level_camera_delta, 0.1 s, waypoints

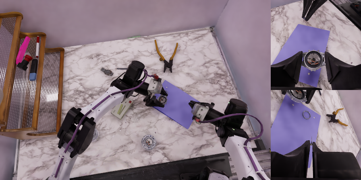R 242 778 263, -71 35 61, 34 -58 74, 5. L 119 782 282, 93 21 -31, -32 0 -95, 50. Camera 891, -1 92 39, 100 1 0

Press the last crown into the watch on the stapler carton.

R484496495503495500495 L523491506500497499458
